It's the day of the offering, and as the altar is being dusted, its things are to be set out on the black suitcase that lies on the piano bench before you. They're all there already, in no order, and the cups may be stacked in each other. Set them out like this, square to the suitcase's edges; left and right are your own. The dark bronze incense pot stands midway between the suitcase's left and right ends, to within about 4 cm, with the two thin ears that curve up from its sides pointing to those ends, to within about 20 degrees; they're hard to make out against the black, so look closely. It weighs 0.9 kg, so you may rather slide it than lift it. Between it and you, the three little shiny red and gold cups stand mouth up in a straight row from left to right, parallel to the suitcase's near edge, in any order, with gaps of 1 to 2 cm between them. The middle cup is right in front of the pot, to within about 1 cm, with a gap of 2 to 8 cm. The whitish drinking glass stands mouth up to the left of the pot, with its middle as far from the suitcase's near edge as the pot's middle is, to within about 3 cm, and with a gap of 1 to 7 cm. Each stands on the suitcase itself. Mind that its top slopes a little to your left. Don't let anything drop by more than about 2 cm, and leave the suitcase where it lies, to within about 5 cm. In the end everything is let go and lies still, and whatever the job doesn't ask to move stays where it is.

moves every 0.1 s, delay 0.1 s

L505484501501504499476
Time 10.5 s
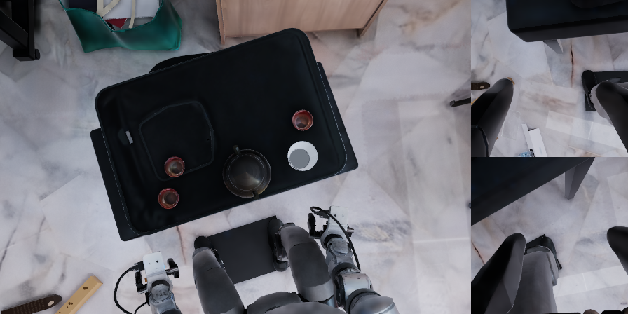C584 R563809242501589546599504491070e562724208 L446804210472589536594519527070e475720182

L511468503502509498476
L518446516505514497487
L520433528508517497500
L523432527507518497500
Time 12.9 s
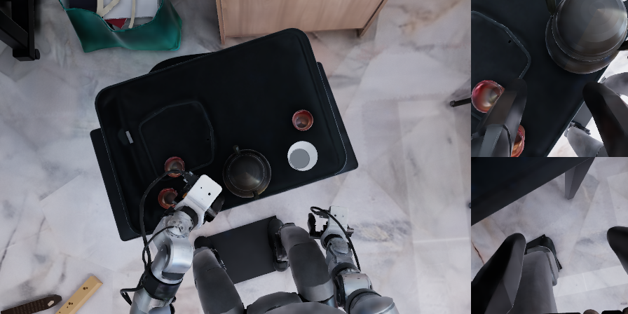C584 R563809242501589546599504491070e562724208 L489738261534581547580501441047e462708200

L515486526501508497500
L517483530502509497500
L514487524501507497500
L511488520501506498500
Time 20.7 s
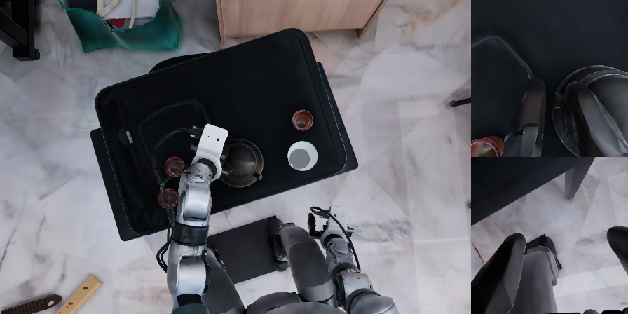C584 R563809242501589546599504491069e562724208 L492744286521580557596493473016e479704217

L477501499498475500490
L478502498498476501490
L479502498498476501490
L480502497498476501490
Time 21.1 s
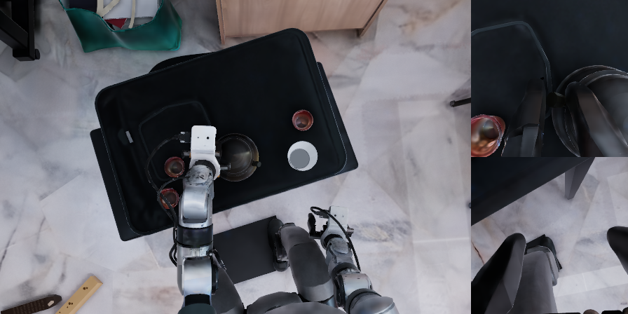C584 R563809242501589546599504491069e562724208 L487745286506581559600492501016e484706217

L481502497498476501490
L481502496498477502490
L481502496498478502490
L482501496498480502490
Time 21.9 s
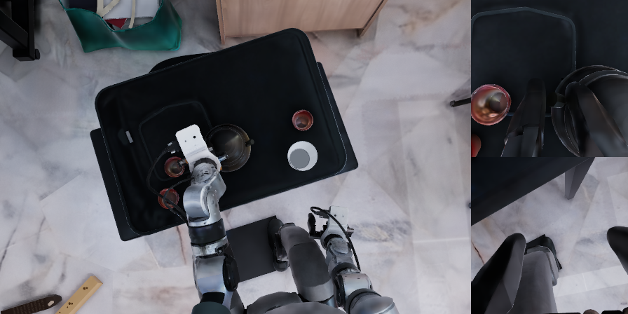C584 R563809242501589546599504491069e562724208 L480745285483583554589490544016e492705218

L490501497498490503490
L490501497498489503490
L491501497498488503490
L491501497498489503490
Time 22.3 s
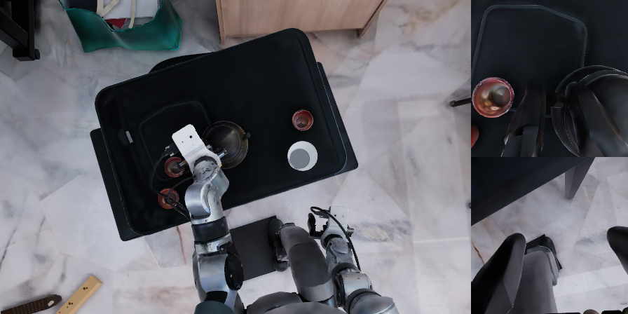C584 R563809242501589546599504491069e562724208 L478745284477583550582490556016e494704218

L493501497498493504490
L494501497498497504490
L496501497498499503490
L496501497498500503490
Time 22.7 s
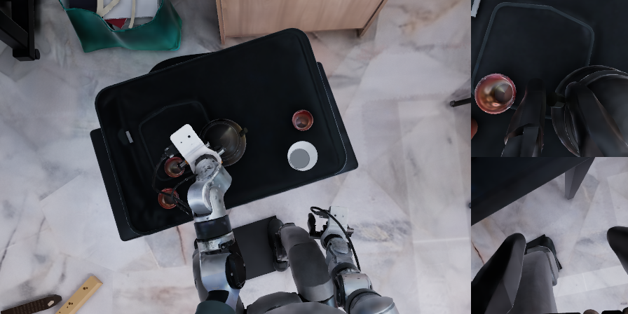C584 R563809242501589546599504491069e562724208 L477745284473583548578490562016e495703219

L496500497498500503490
L496500498498500503490
L497500498498500503490
L498501498
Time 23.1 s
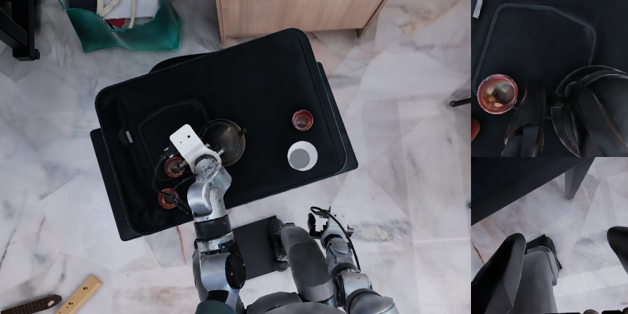C584 R563809242501589546599504491069e562724208 L477745284472583547578491562016e495703219

L499501499
hold
hold
L500501499500500500514
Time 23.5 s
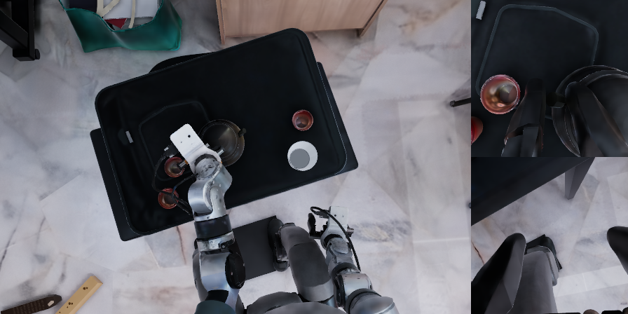C584 R563809242501589546599504491069e562724208 L476745284470583547578493562016e495703219

L500500499500500500506
L501500500
L504500502
L504500502
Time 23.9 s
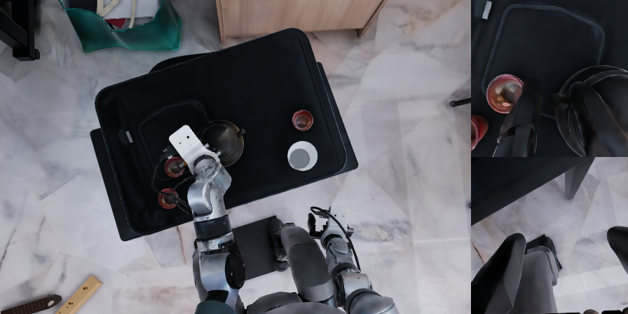C584 R563809242501589546599504491069e562724208 L475746283469584545578495563022e495703219

L503500502
L503500502
L502492501505500503500
Re500500500 L501492500505500503500e505508493
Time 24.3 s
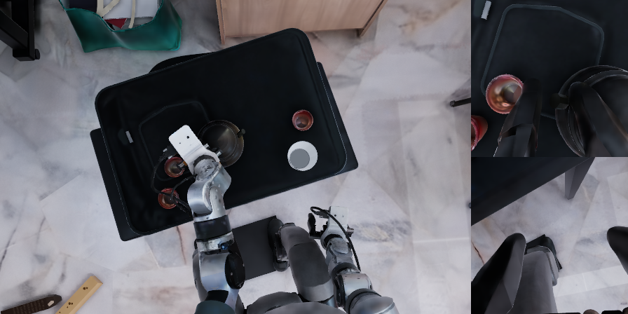C584 R563809242501589546599504491069e562724208 L475746283469583546578495563022e495703219

Re500500500 L500491501504500503500e502506495
Re500500500 L502493503e497502499
Re500500500 L501493504e496501500
Re500500500 L501494504e496501500
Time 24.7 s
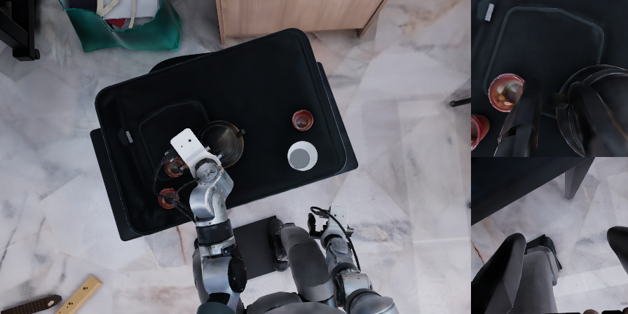C584 R563809242501589546599504491069e562724208 L475745282467582547578496562022e495705217

Re500500500 L501494504e496501500
Re500500500 L501495504e495501500
Re500500500 L500497502e495501500
L499492500506500503500
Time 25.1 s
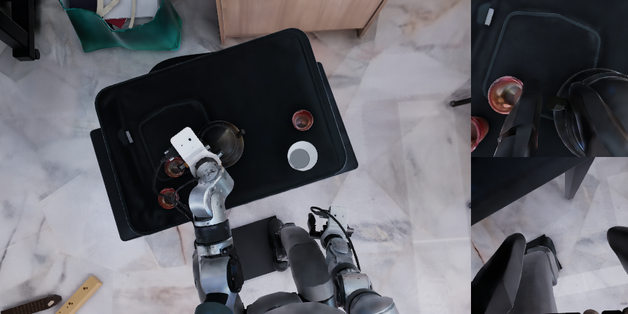C584 R563809242501589546599504491069e562724208 L475744283467581549578495562022e494706217

Re500500500 L500493499505500503500e500508493
Re500500500 L499491501505500503500e498505495
Re500500500 L501493503e495501500
Re500500500 L500497501e494501500
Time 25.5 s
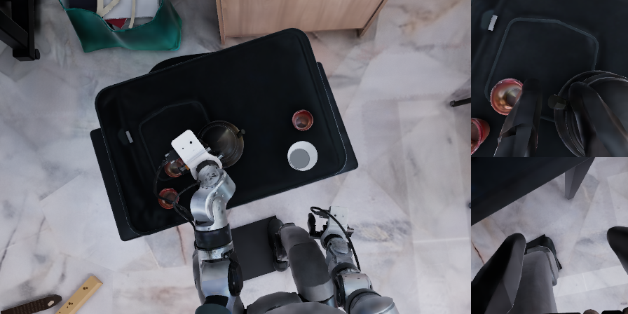C584 R563809242501589546599504491069e562724208 L475742283464578552578494562022e494708215

Re500500500 Le494500500
L500489498505499504500
Re500500500 L499490498505499504500e499507493
Re500500500 L499490499504499503500e496505495
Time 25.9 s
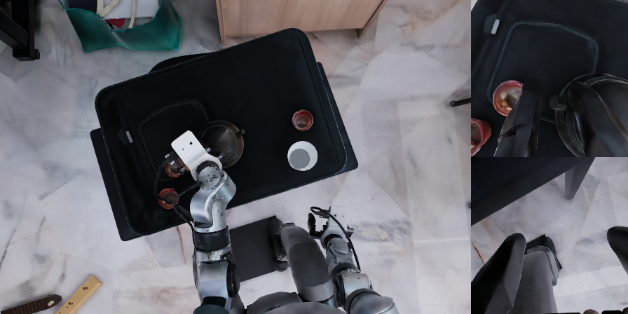C584 R563809242501589546599504491069e562724208 L475741282462575554578495562022e492709214

Re500500500 L501495501e493501499
Re500500500 Le493501499
L500489498506500504500
L493491487507506505540
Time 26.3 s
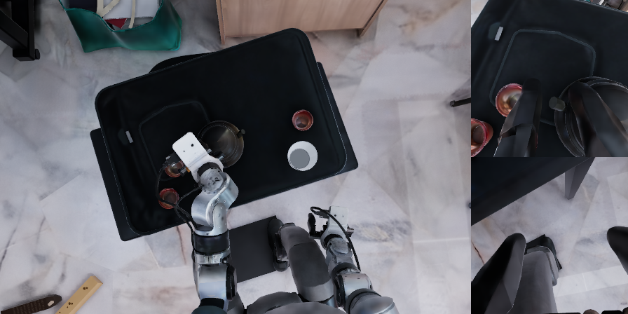C584 R563809242501589546599504491069e562724208 L475739282460573556578494563022e491711212

L485493478508513505540
L484498475508519504534
L490502476508522503515
L498500486505515501506
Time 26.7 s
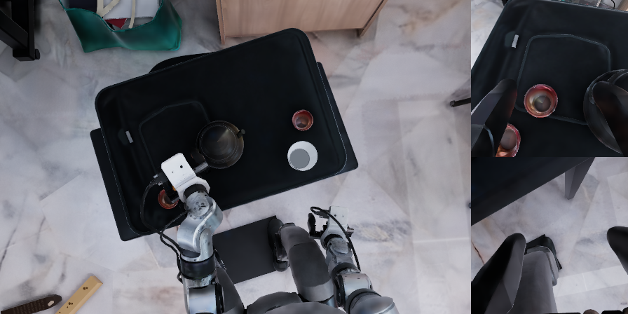C584 R563809242501589546599504491069e562724208 L468739274463566566585495552066e485717202

L500505490504513500500
L500511491504513499500
L495516488504512500500
L497508494504508500500
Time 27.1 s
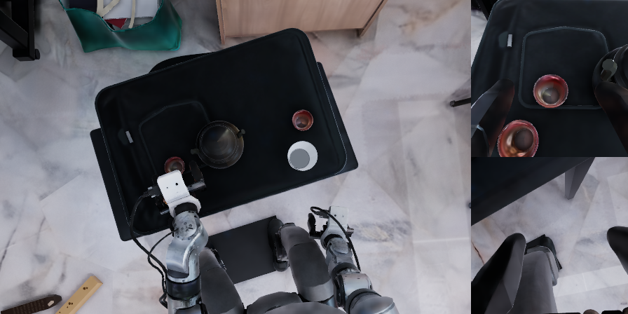C584 R563809242501589546599504491069e562724208 L467742269475562574593495536069e477720193

L499507498503506500500
L497508498502505501500
L495512496501504501500
L495511496501503501500
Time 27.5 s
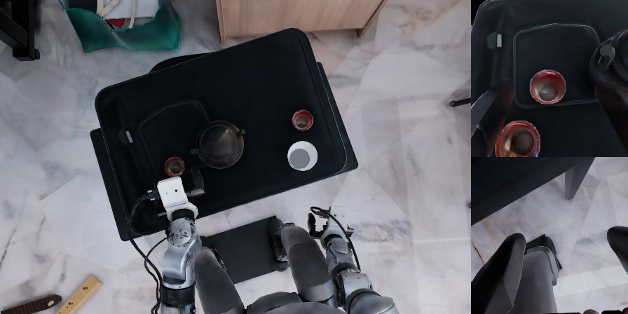C584 R563809242501589546599504491069e562724208 L468745269482559579596493527069e474720188

L495509497501502501500
L494508497501502501500
L494508497501502501500
L493509496
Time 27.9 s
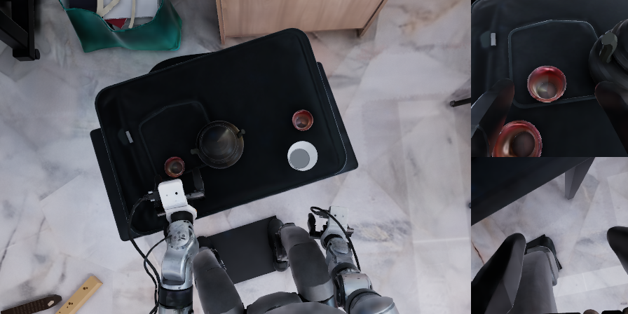C584 R563809242501589546599504491069e562724208 L468747268486558581597492522069e473720186

L494508497500501501500
L494506497
L493503497
L493502497
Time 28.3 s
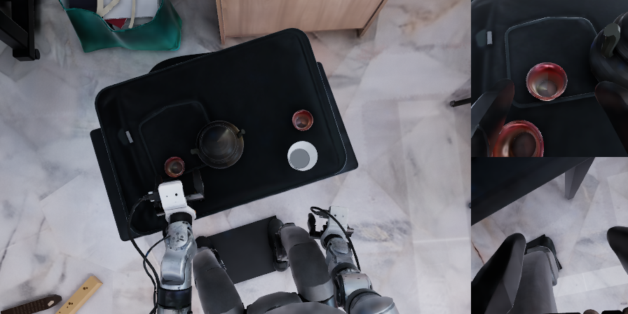C584 R563809242501589546599504491069e562724208 L468749268488557581598492520069e472719185

L493502497
L495502497
L496501498
L497500499
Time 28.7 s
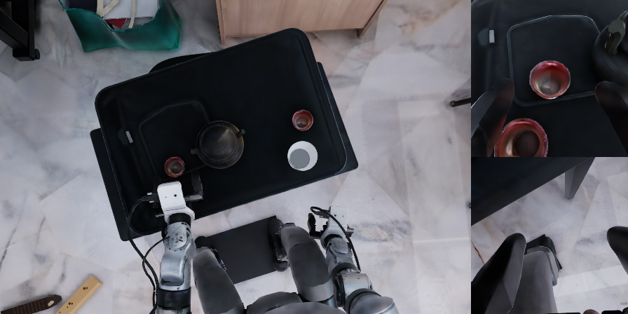C584 R563809242501589546599504491069e562724208 L467750268487557581598493520069e472719185

hold
hold
hold
hold
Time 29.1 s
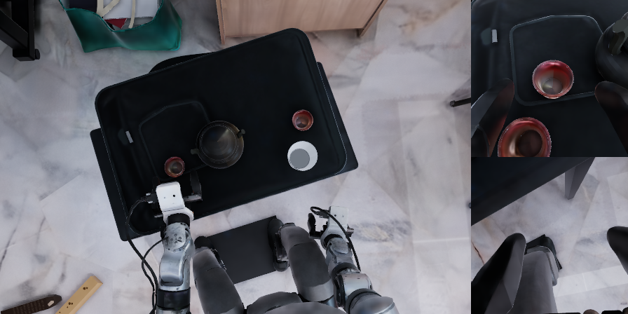C584 R563809242501589546599504491069e562724208 L466750267487557581598494520069e472719185

L499511510500500500493
L498521519500500500493
L499524520
L499521514
L500516511
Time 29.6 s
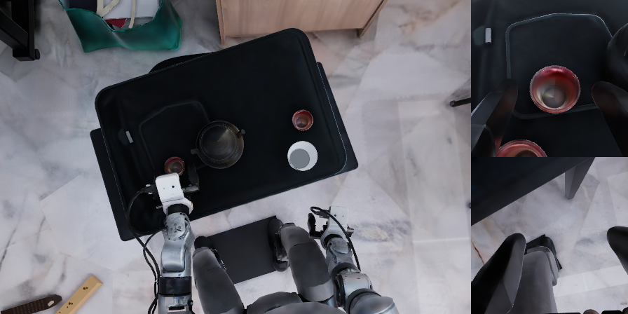C584 R563809242501589546599504491069e562724208 L465755273486557581597492522063e473719190

L501511509
L502508507
L503503504500502501476
L504501503500502501476
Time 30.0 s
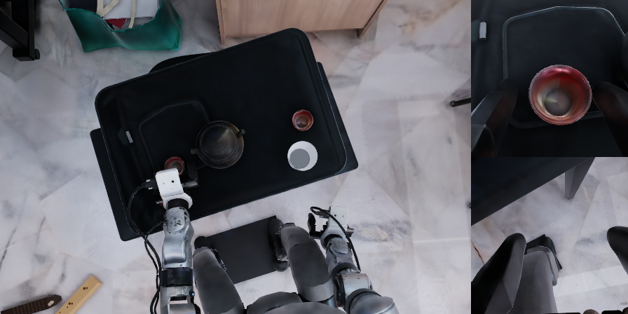C584 R563809242501589546599504491069e562724208 L464759275486558580597493522057e474718194

L504499502501502501486
L503499502501501501491
L504499502501502501491
L504499502500501501491
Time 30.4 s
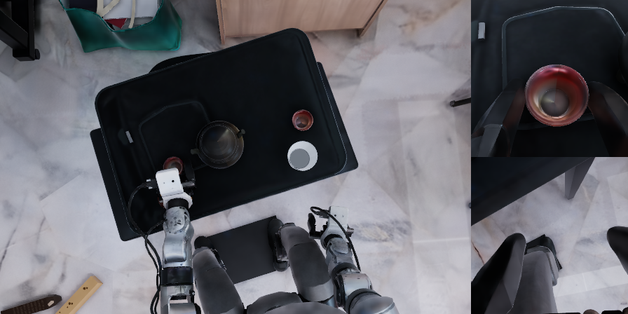C584 R563809242501589546599504491069e562724208 L464759275486557581597493522048e474718194

L502496501
L501492501
L507486495
L513483488
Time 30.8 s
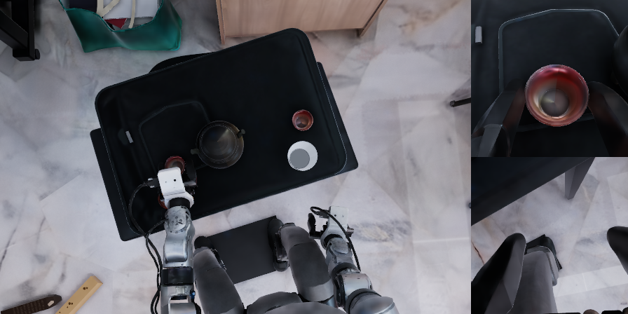C584 R563809242501589546599504491069e562724208 L466758276486557581598494521048e474718194

L512486490
L507491497
L502497500
hold
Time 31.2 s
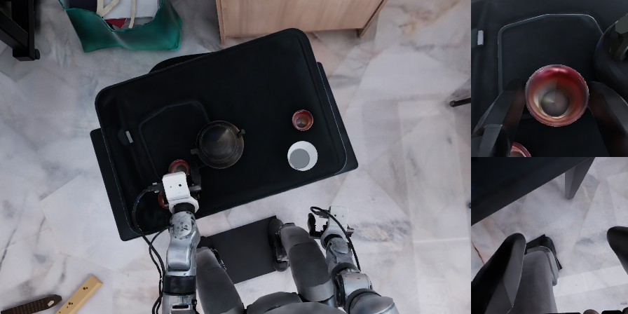C584 R563809242501589546599504491069e562724208 L468754273486557581598494521048e475719190

hold
L514500495500507499490
L528500491501514499490
L539499488501520500490
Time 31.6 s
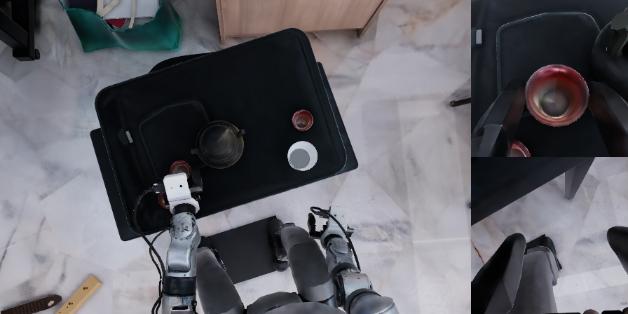C584 R563809242501589546599504491069e562724208 L470754272489557581598494517048e474719189

L544498488502522500490
L532498491502516500490
L531499490501515501490
L532498490502516501490
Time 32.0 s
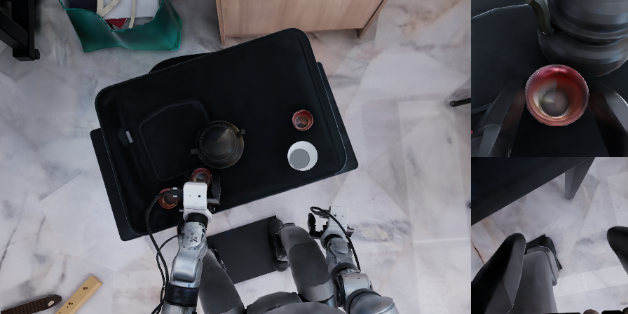C584 R563809242501589546599504491069e562724208 L483754268508556582600493495048e473720185

L528499491501514501490
L525500491501513501490
L523500492501512500490
L521501492501511500490
